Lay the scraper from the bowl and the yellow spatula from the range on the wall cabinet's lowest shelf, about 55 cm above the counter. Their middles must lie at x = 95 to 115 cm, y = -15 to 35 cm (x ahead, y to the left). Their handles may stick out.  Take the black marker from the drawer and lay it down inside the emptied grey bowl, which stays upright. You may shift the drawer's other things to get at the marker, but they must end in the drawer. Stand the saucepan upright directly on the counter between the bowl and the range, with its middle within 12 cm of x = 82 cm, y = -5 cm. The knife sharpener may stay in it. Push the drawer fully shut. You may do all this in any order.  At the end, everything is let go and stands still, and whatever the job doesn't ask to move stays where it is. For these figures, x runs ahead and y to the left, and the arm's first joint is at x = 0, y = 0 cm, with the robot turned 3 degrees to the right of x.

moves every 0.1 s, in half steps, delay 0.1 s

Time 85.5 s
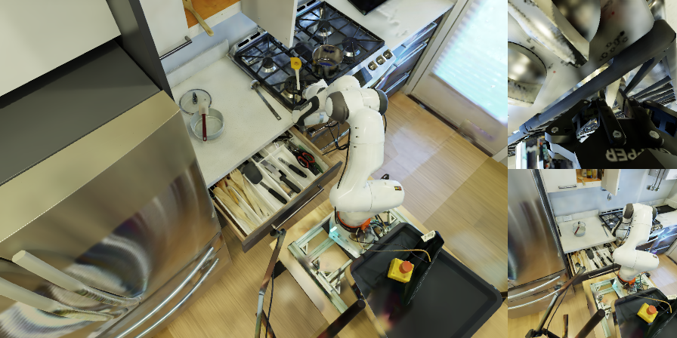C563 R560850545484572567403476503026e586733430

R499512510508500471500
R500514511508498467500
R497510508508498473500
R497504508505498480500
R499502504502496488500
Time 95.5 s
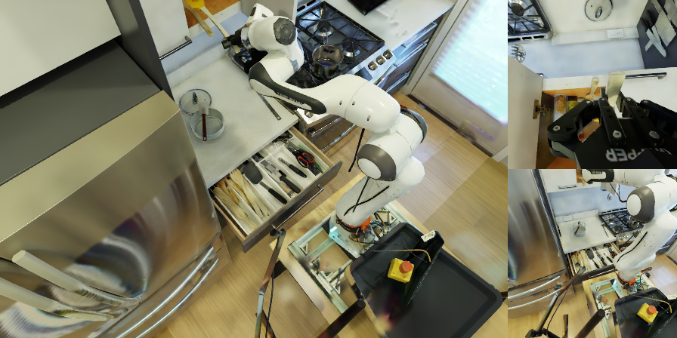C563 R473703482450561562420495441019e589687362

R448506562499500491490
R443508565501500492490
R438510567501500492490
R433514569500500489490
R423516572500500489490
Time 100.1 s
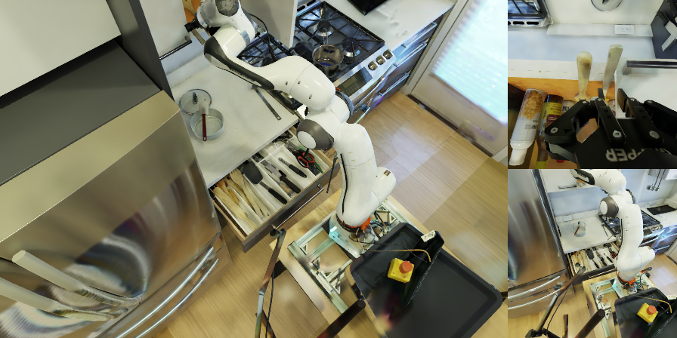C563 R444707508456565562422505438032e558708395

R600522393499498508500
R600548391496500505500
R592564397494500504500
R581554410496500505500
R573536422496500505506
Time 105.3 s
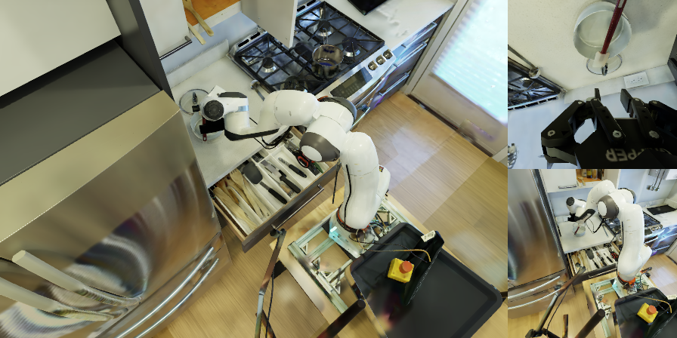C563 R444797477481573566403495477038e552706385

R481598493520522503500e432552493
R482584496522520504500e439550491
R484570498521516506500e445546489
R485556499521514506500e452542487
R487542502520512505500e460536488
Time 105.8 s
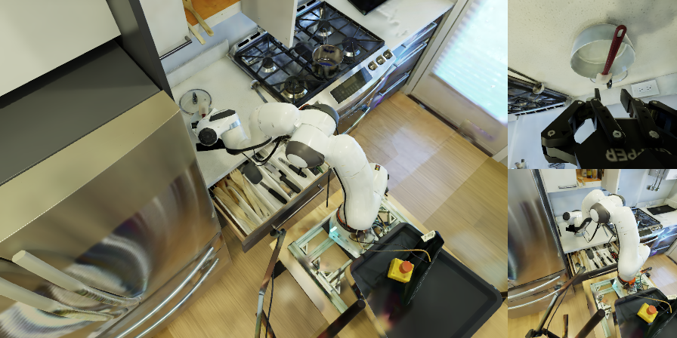C563 R441817472485568572401494485038e543714385

R490526505518510504500e468528489
R490510509516508504500e476520489
R493496513514506503500e484512490
R495486515514506503500
R497484514512506502500
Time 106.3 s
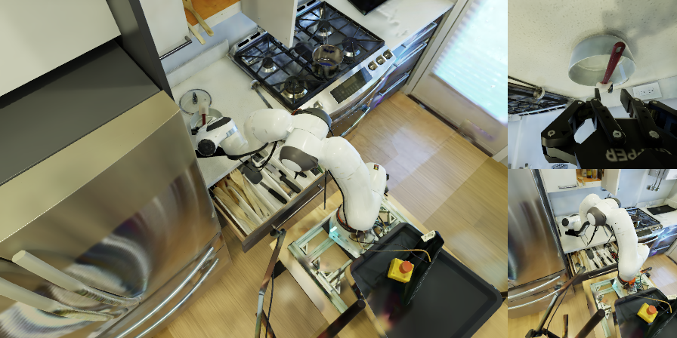C563 R440822471486566574401494487038e539717384

R497484514512506502500
R498486512510506501500
R497490508508504501500
R497494503506502502500
hold
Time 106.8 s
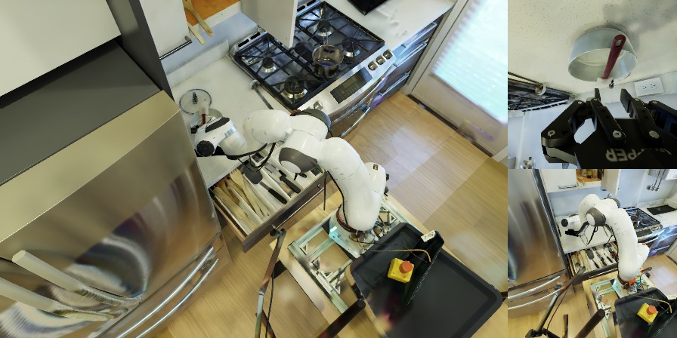C563 R440820473487562577401493489038e538718383

hold
hold
hold
hold
hold
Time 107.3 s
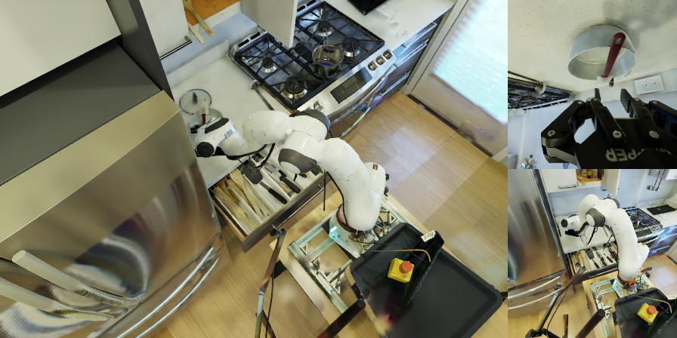C563 R440820473487561578401493489038e537719383

hold
R494526506
R485552512
R478578520
R472594526
R472576524
R473566522
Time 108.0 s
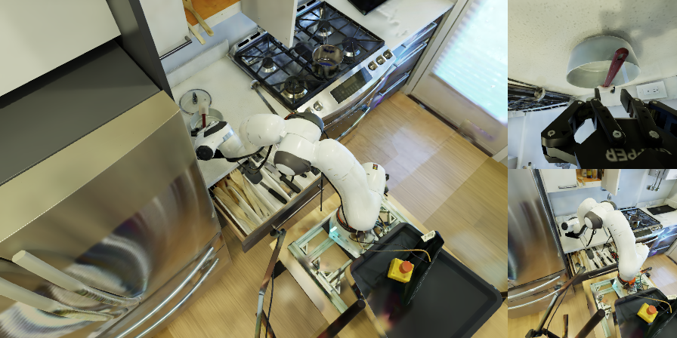C563 R438832475489561578401495490038e533725385

R474556520
R474550518
R477550517
R481536512
R484524509
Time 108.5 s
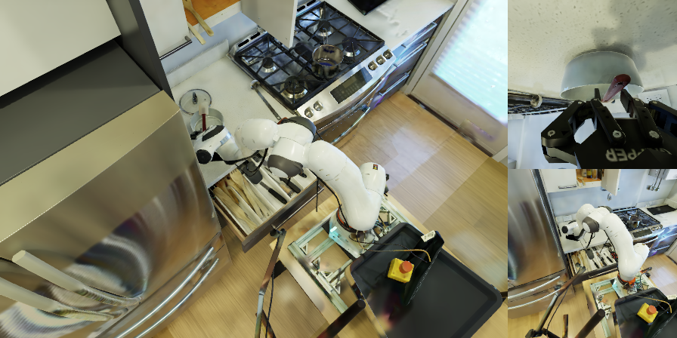C563 R436841477489561579401495491038e529733387

R487512506497496503461
R490504505497496503461
R492502504495498502466
R495504502495498502476
R495504502495498502480
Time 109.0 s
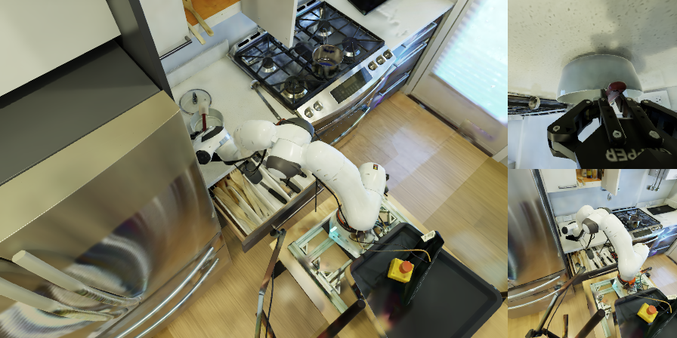C563 R435841478489560579401494490020e529735387

R497504501496498501480
R499486497497498501480
R499466496
R500446494
R502428494
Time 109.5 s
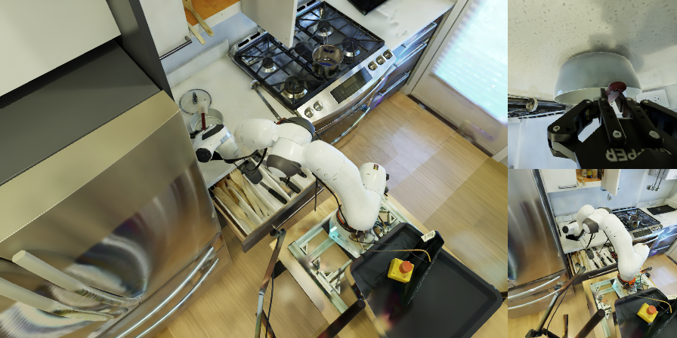C563 R433840479487561578401492489020e529734388

R507418492
R512418490
R519440488498502495490
R524464485496502492490
R529484483496504492490
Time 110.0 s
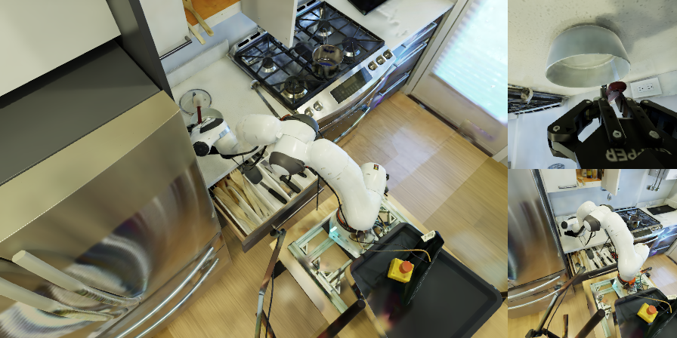C563 R430828480484560578401490488020e531730388

R529494483496504492490
R529494485496504492490
R526492486498504493490
R523488489498504493490
R518488492
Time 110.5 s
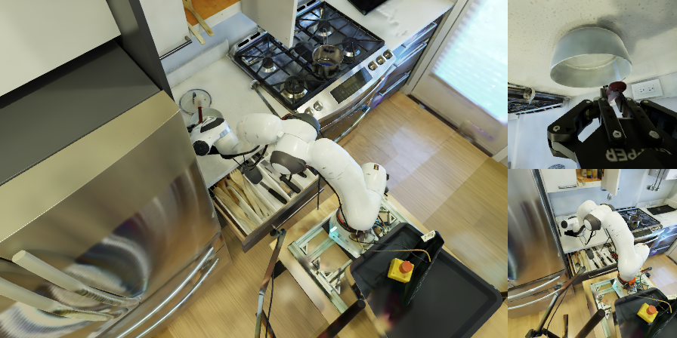C563 R433828479486562578401492489020e532728387

R513492494
R507498498
hold
R499504504
R497502503
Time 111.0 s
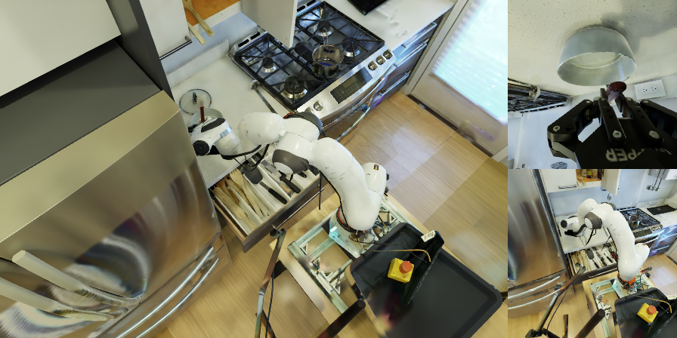C563 R435827478488562577401494490020e534726387

R494502504
R495502502
R495502502
R495502502
R495502502
R495502502
R513474511497504501490
R532444518493508502490
R554406526489512502490
R575376527485514501490
R592362522481516500490
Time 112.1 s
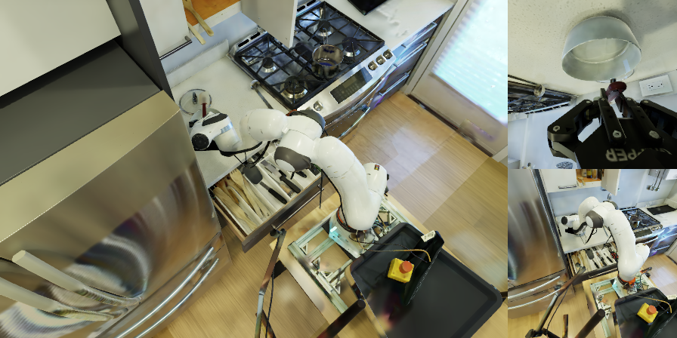C563 R439818483492565575400492496020e538721387

R601360515479516499490
R604364507480512497490
R600368504482508498490
R599370502482502498490
R597370503484500498490
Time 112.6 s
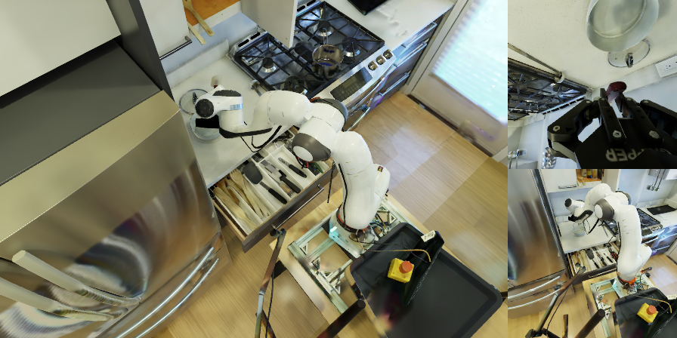C563 R454791489498574568400492505020e552707387

R597370503484494496490
R594368504486490497490
R590368503486484497490
R589366502488480498490
R587366501488474498490
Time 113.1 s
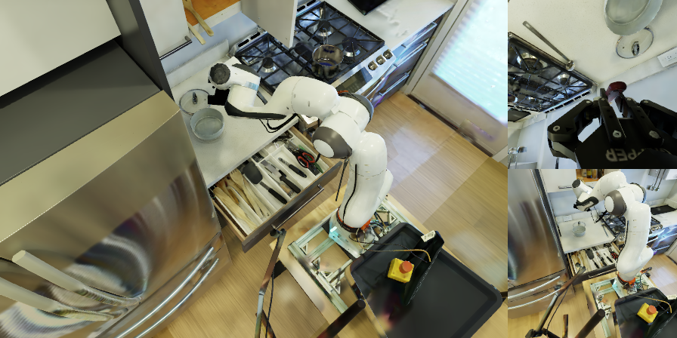C563 R469766493494580560400493499020e567697382

R585364501491470497490
R583364500491466497490
R579364499492464497490
R576364502492462497490
R574360507494462498490
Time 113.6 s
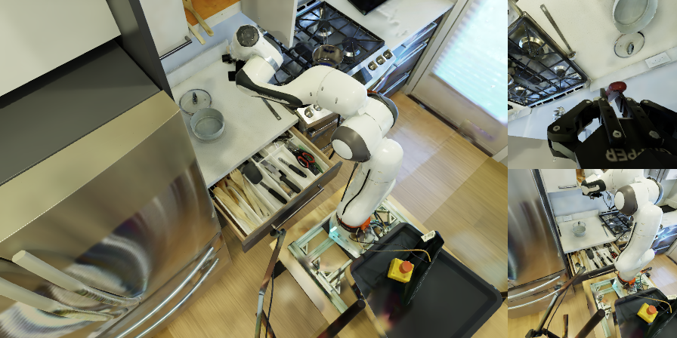C563 R483740495483584552403493478020e578691376

R563356514496460499490
R554352521500460500490
R525348532507458505490
R500348540513456507490
R463366561521458512490
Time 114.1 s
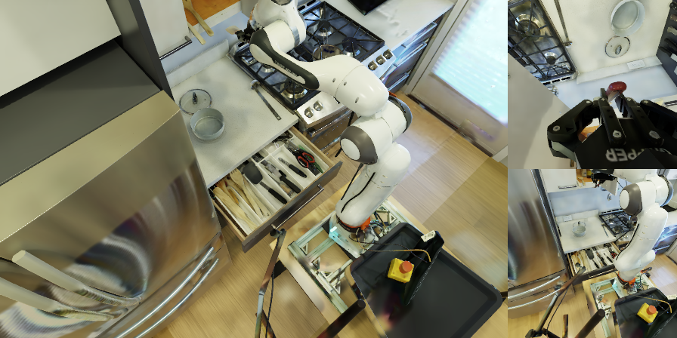C563 R492712496467583545413492452020e583690375

R437384581527462514490
R423438598527474514490
R419482607525486513490
R420510611522496514490
R440512591517500512490
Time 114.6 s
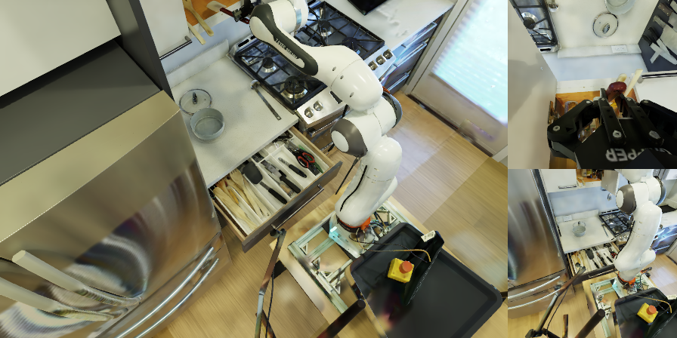C563 R481700507452574548424492436020e578693383

R442512584517502512490
R444510580519504513490
R438512584520504516490
R449510571517504512490
R448518575515504512490
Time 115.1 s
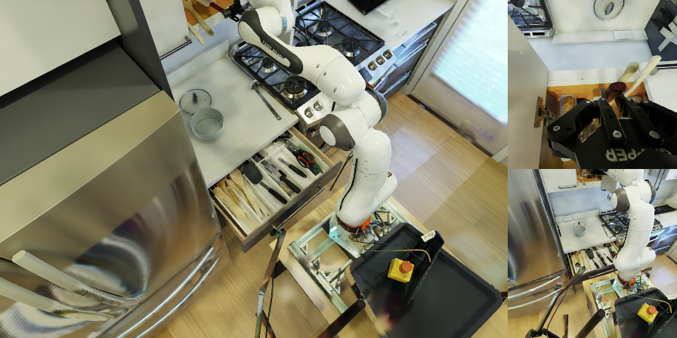C563 R471706518448567553424493435019e571699391

R445520578515502512490
R441520581515502512490
R444524580512502508490
R452524576510504508490
R459518568508504507490
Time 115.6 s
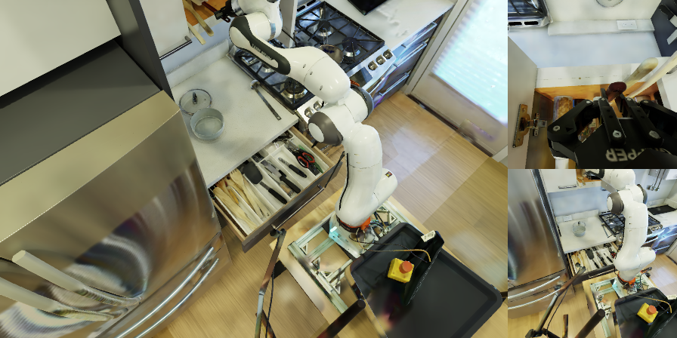C563 R462713527446564555424493435019e564706399

R465510562508504507490
R473502552508504507490
R481502542506504506490
R486504533506504506490
R491506526504504506490
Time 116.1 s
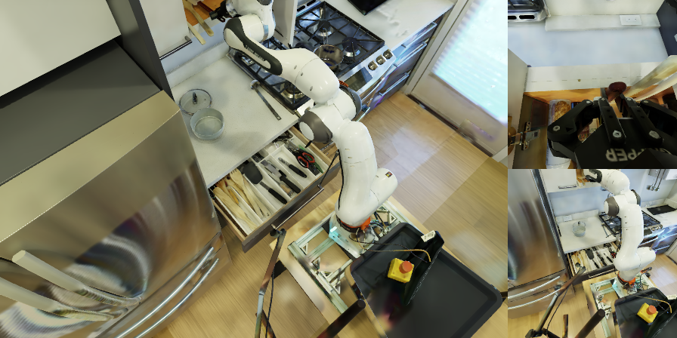C563 R458718533446562556425493435019e560713405

R494506523505504504490
R494508523505504504490
R494514523505504504490
R494512521505504504490
R495510520505504504490
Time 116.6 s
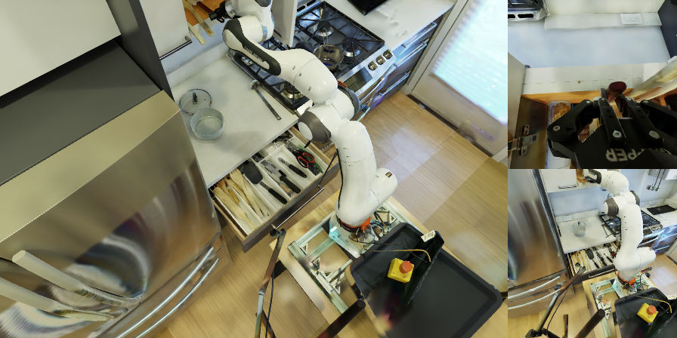C563 R457719535445561557424493435019e559715406

R498508516
R499506515
R499506515
R501506515
R502504513
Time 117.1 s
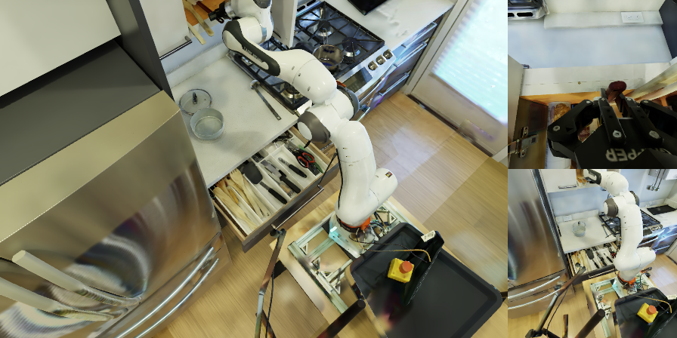C563 R456720535445560558424493435019e559715406

R501502509
R502500505
hold
hold
hold
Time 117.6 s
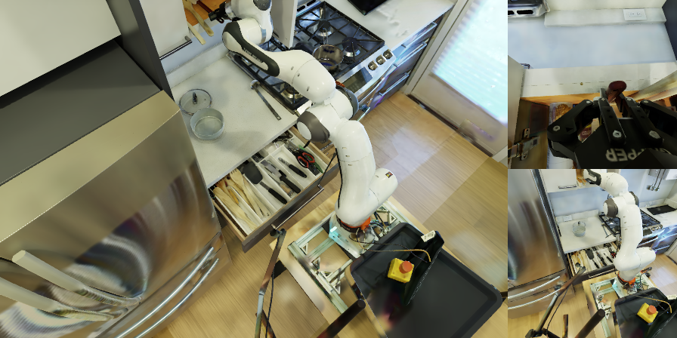C563 R456720537445559559424493436019e559716407

hold
hold
hold
hold
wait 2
R501498498498500499516
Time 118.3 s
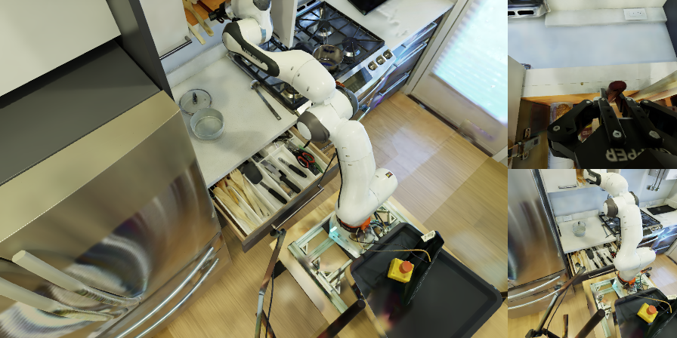C563 R457720537445559559423493436019e559716407

R501498498498500499516
R501498498498500499516
R501498498498500499508
R505470491
R512446485
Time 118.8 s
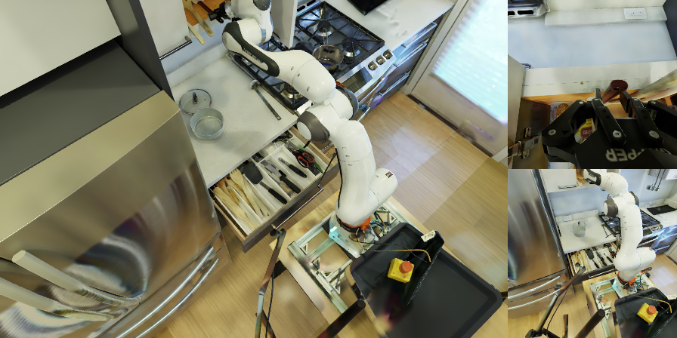C563 R457719537445559559423493436036e559715406

R528440463501498496500
R543444445503498492500
R553460430501498490500
R562478416501498490493
R565490408501498492493
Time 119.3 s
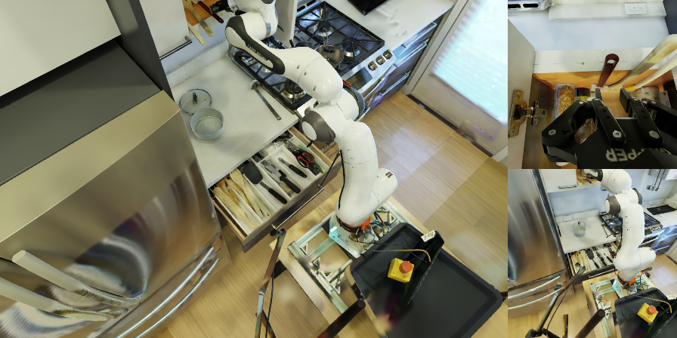C563 R462706531446558561423496436034e564708400

R569498403503498492500
R558508416503498492500
R560508415502498494485
R560508415503498497485
R561506418503500499489
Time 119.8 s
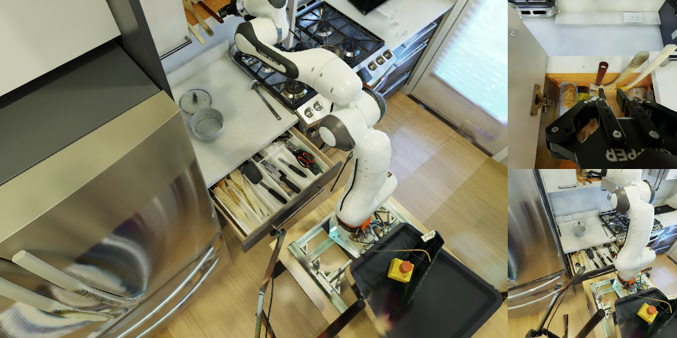C563 R471703518447558562423499436015e573696387

R557506423
R552506432502500501489
R544506442502500501488
R536508451502500501492
R529508461
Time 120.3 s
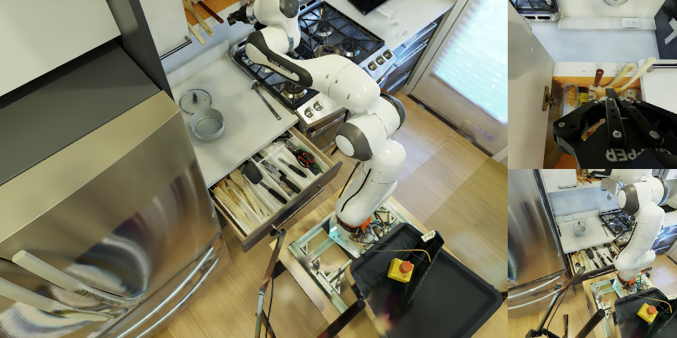C563 R479701508448557563423500436002e581690376

R522508468
R520506473
R517504476
R516504478
R516502480
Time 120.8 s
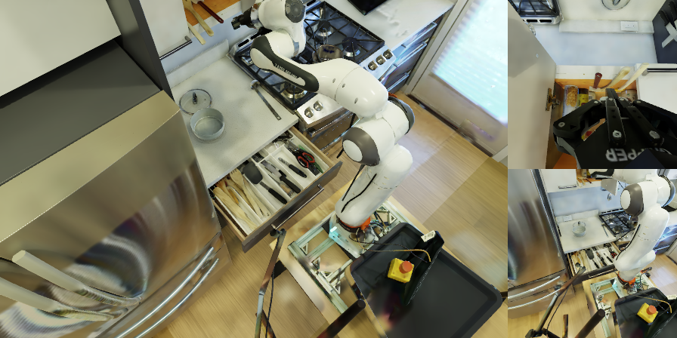C563 R482701503448557563423501436002e585689372

R512502485
R508504488
R505504493
R504506495
R503504497
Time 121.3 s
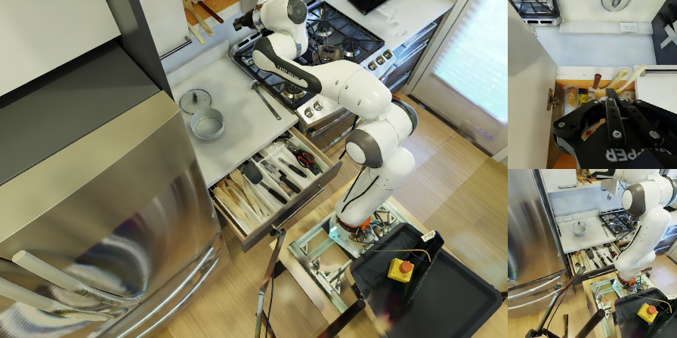C563 R483701502448558563423501436002e586688370

R503504497
R503502497
R503502497
hold
hold
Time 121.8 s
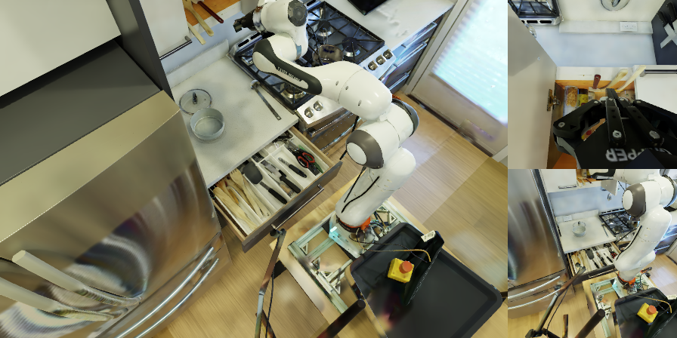C563 R483702501447557563423500436002e587688369

hold
hold
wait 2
R498520506e497502503
R493574514495500496498e489504513
R491660524491502490498e477508528
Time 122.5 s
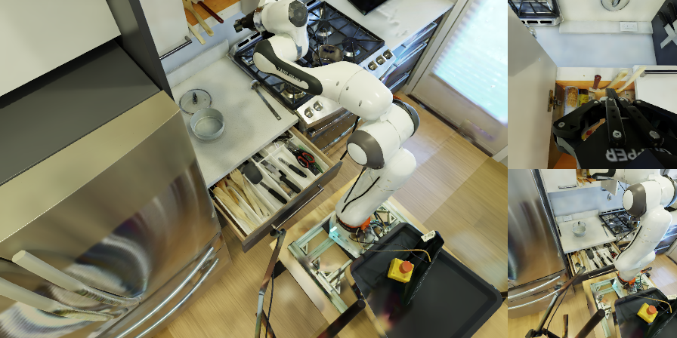C563 R483704501448557563423500436002e586688370

R493754531485502484498e462514546
R494710530488502487498e466514543
R505764521485502482498e458520553
R527816497480502478498e454526562
R528746493485502482498e465520549
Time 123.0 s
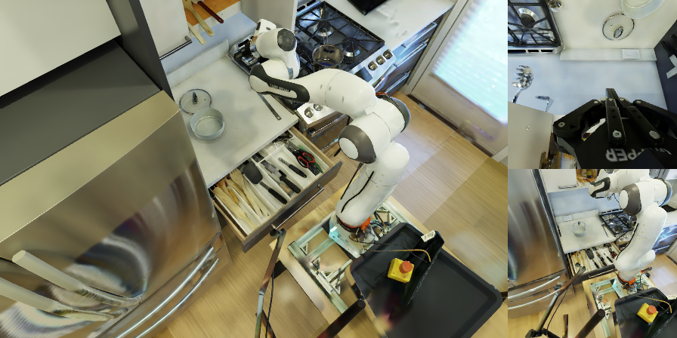C563 R483750503455569557423501437002e581691377

R550796467481502481498e459528560
R576830431476500479498e457536567
R564752440480500484498e468528552
R587778406479500482498e465536562
R607780373475498480498e465542568
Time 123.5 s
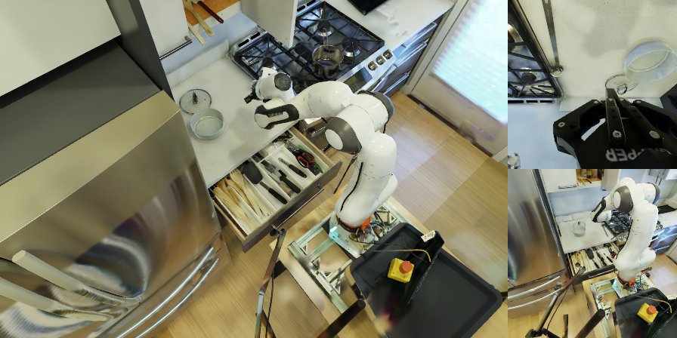C563 R495807491466582546422503437002e574696387

R585706399482498485498e477532551
R601708373478500486498e475538557
R606690359477500487498e477540558
R615678344477500487498e480542556
R602648356478500490498e483540553
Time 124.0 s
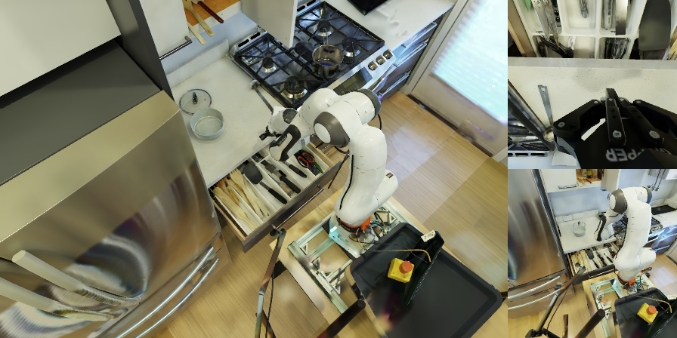C563 R518852460476592531424502436002e568703396

R572598398486500493498e490532541
R538550452492500497498e497520527
R513518492
R500502511
R498500516
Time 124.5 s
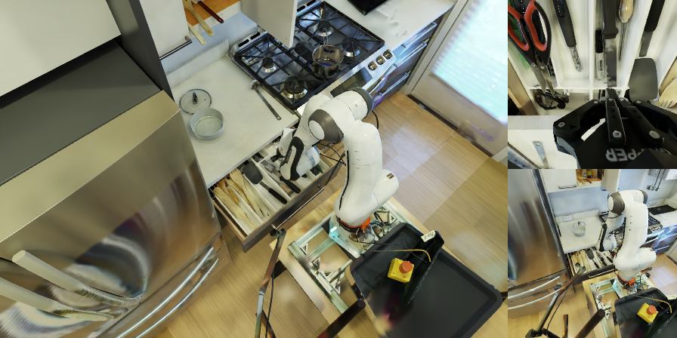C563 R525861449478594526423500436002e566706400

R497500514
R497500514
R497500514
R496500511
R497502508
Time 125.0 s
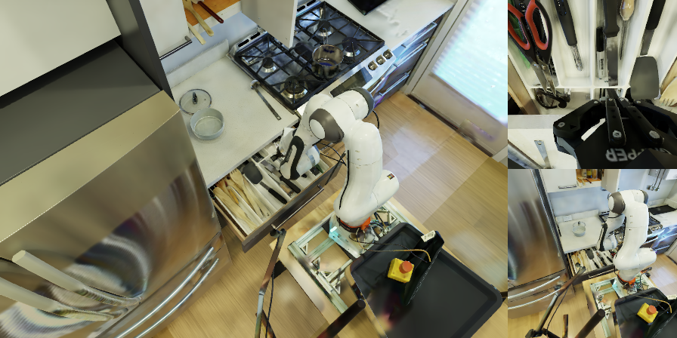C563 R525861450478594526423500436002e567706401

R497504503
R498506499
R499506497
R501506498
hold
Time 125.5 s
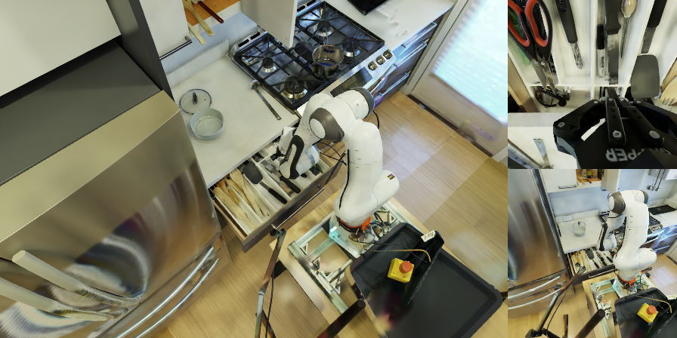C563 R525861451478594526424500435002e567707401

hold
hold
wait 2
R494526506
R488552515
R482578521498498499498
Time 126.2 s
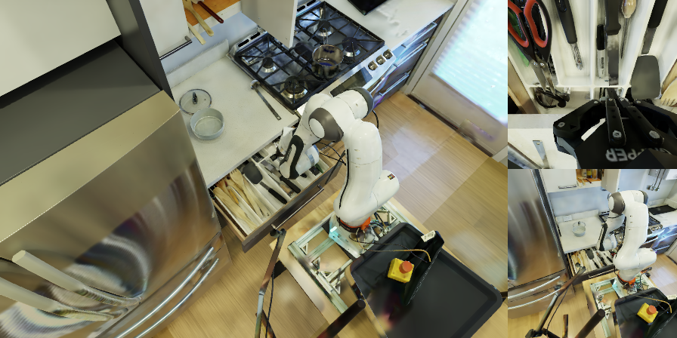C563 R525863451478594525424500435002e566709404

R475594527
R475596529501498503498
R474596531
R477588528
R480578525
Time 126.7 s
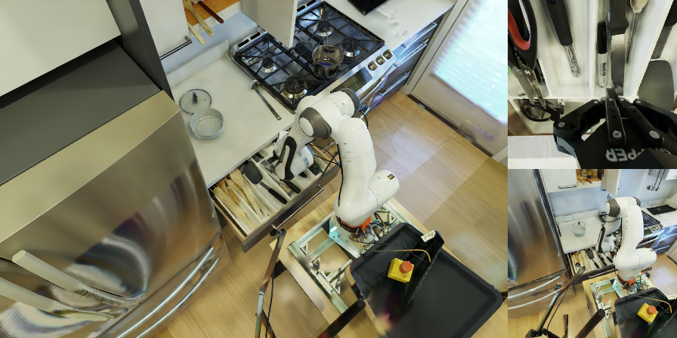C563 R521879454478595523424498435002e560721412

R486552521
R489542519
R492534516
R493530514
R495528513
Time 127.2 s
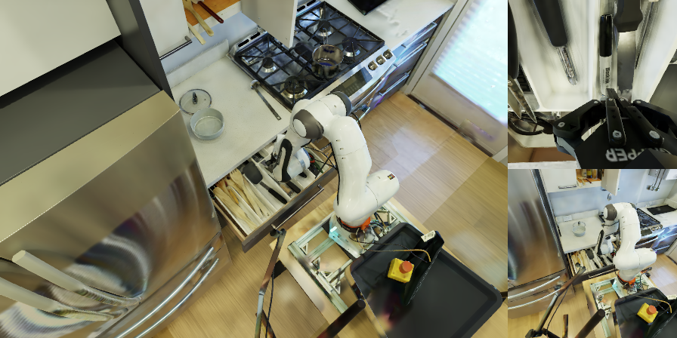C563 R519888456478595523424498435002e557730417

R497522509
R495518507
R496518505
R496516505
R497516503
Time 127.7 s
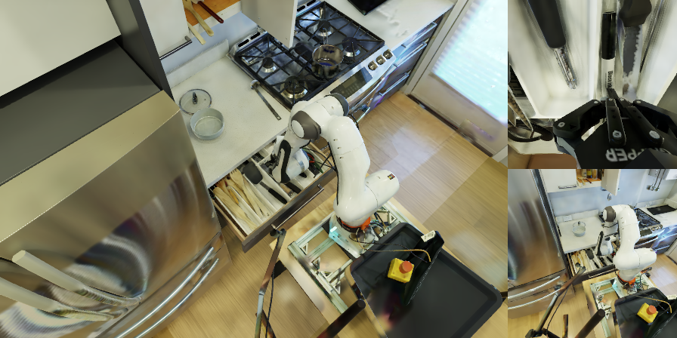C563 R519891457478595523424498435002e556734419

R497516503
R497512503
R497510501
R497510501
R499508502
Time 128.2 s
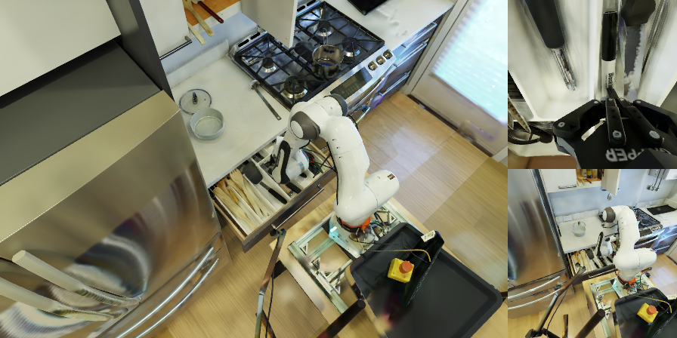C563 R519892457477595523424498435002e556736419

R499508502
R500510500
R500508500
R501508498
R501508498
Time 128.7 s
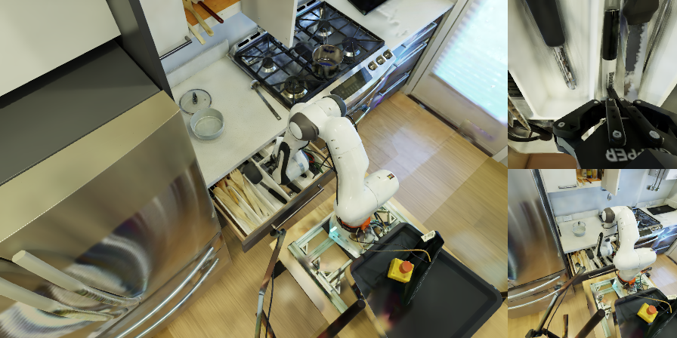C563 R519892458477594525425499434002e556736420

R501508498
R501508498
R501508498
R501508498
R496510494494492504498
R491512490491486507498
R488512487488480509498
R487512483486480510498
R490508481490486505498
